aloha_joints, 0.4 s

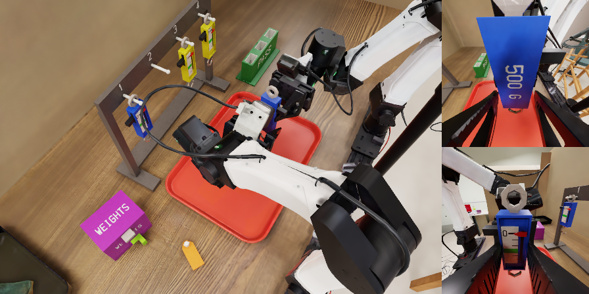R joints 23 80 20 66 -58 10, 232 7 244, 16 99 6, 99 -15 -7, 36. L joints -15 86 53 -37 72 65, 231 20 212, -15 -95 -28, -99 13 7, 55. Camera 110 415 794, 26 -44 -86, -86 -51 0
[-0.269, 1.503, 0.930, -0.650, 1.261, 1.140, 0.59, 0.400, 1.404, 0.357, 1.158, -1.008, 0.167, 0.39]

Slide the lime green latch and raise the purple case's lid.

[-0.068, 1.600, 1.072, -1.167, 1.271, 1.619, 0.59, 0.400, 1.404, 0.357, 1.158, -1.008, 0.167, 0.27]
